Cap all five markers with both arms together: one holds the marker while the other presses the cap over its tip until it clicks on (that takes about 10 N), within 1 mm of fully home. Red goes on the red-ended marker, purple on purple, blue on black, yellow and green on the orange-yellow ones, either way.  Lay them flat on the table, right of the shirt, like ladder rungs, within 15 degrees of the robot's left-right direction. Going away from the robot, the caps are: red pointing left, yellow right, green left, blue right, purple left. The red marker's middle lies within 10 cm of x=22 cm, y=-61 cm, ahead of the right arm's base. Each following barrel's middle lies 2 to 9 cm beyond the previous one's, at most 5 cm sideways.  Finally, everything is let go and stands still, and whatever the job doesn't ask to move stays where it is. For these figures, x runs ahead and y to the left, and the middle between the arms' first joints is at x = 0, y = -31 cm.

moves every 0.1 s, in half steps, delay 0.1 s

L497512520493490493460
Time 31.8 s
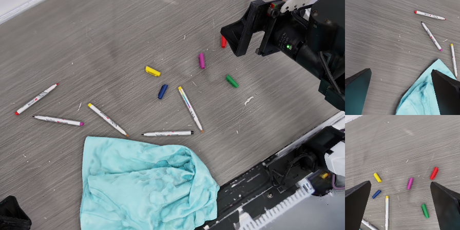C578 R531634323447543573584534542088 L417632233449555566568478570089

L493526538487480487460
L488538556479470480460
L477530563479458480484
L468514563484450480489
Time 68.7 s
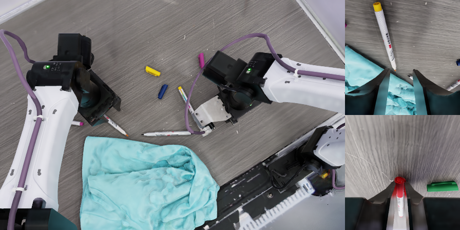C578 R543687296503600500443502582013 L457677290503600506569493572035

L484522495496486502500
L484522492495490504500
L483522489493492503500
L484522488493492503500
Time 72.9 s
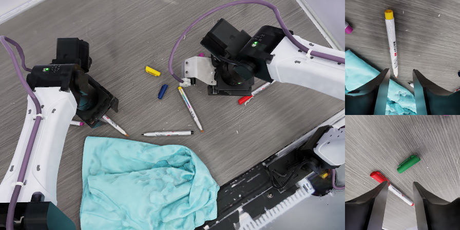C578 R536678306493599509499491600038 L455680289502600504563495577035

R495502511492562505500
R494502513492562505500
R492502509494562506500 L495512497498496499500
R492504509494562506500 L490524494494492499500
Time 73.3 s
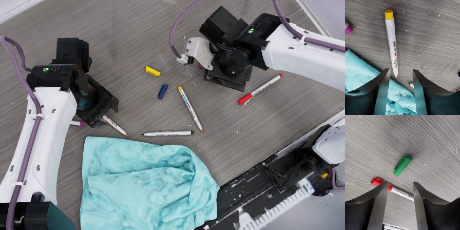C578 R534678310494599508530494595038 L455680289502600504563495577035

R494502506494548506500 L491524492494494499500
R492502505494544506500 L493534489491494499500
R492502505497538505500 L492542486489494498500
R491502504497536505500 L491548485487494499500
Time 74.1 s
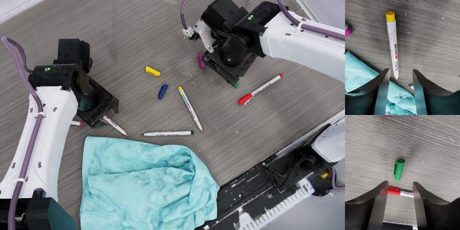C578 R533678313494600508560497580038 L455683289502600502562497578035

R491502506497534505500 L493554481485494498500
R491500504499526506500 L494552482485494498500
R493500500500518504500 L493548484487494499500
R491500499500510504500 L493542484489494498500
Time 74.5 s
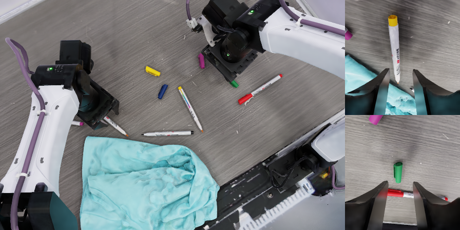C578 R533678314494600508569499572038 L455685288502600500562499578035

R493500500500506504500 L492536486489496498500
R493500500500506504500 L492534486489496498500
R493500500 L492534486489496498500
R493500500 L494532487491496499500
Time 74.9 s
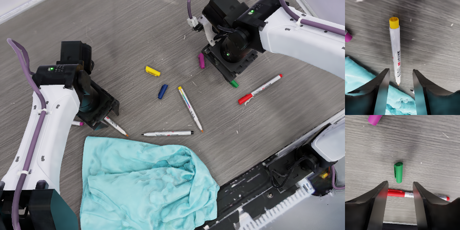C578 R533678314494600508570499571038 L455686288502600499562500579035

R493500500 L497524489494496499500
R494500501 L501512494
R494500501 L503506495
R496500502 L503506495
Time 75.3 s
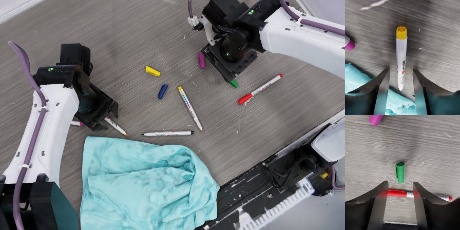C578 R532678313493599507572500570038 L454689287503600496560501580035

L503506495
L503506495
L503506495
L501506494
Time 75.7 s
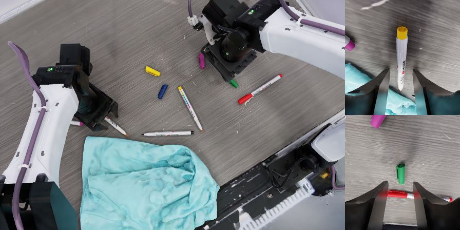C578 R532678314492599508572500570038 L454689287503600496560501580035

L503506495
L503506495
L502506497
L503506495
R501512498508498505500 L502506497499502502465
R502524497517498515500 L502506497499502502465
R507532493514500511500 L500506493498502503477
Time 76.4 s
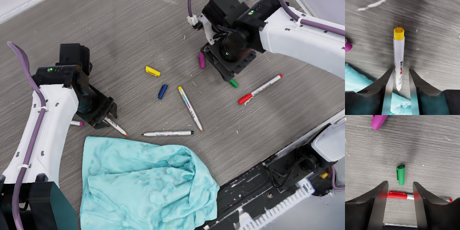C578 R532680314490599510572500570038 L454689288504600498559499580009

R504528493509500508500 L499506490495502504492
R495518504507500504500 L499506490495502504492
R498518503503500502500 L497506489495502504492
R506524494498498496500 L499504490
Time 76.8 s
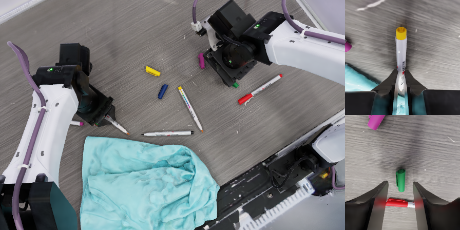C578 R532683313487598514572500570038 L454689288504600498559499580009

R509528489494498494500 L499506490
R511532486491500492500 L499504490
R514532485491500492500 L498506492
R512526484491500492500 L498506492
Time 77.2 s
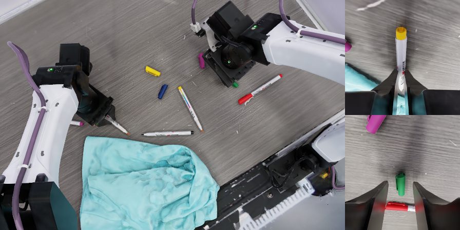C578 R533685313488598512572500570038 L454689288504600498559499580009

R510520487494500494500 L498504492
R509516489496500495500 L498504492
R509514489 L498506492
R509512489 L498506492
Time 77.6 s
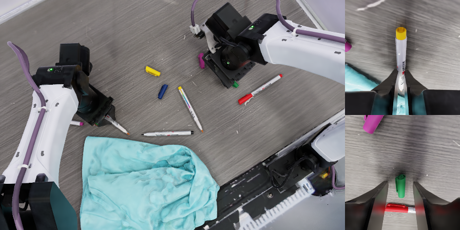C578 R533686313489599511572500570038 L454689288504600498559499580009

R509512489 L498504492
R509512489 L498506492
R507510493 L498506492
R505506496 L498504492
R502504497 L498506492
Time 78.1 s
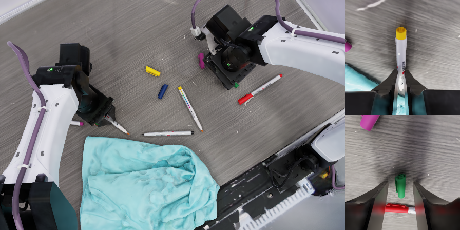C578 R534687312490599510572500570038 L454689288504600498559499581009

R502504497 L498504492
R502504497 L498506492
R502504497 L498506492
R502502497498498499462 L499484497502502504492
R502502497498498499462 L498462503508502505492
R502502497498498499475 L500438507514508504492
R500502496498500499488 L503412511521512504492
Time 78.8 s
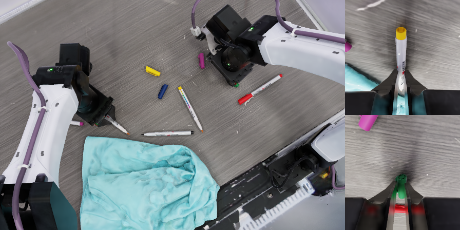C578 R534687312490599510572500570013 L454689288504600498559499581009

R500502496498500499488 L508404510521530504492
R500502496498500499488 L516406505520544506492
R502502497 L523422498513558506492
R502502497 L528438494508564505492
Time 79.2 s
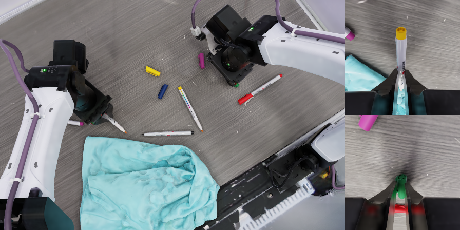C578 R534687312490599510572500570013 L455682288504600503568495573009

L529442495507568504492
R502502497 L526442495507568504492
R502502497 L524444496505568503492
L525446494504568505492
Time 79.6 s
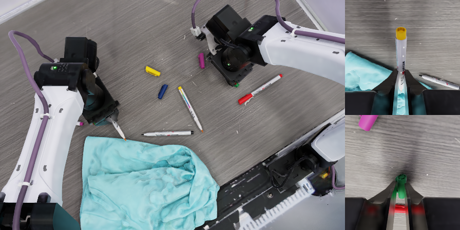C578 R534687312490599510572500570013 L459679287503600502584496554009

R502502497 L526450493504568505492
L527456491504568505492
R502502497 L526458488502570504492
R502502497 L527456491504570505492
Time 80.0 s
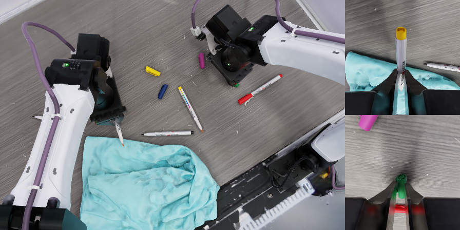C578 R534687312490599510572500570013 L463677285503600501596497528009

R502502497 L525454494505568503492
L525454494507568504492
L525454494507568504492
R502502497 L524452496507568504492
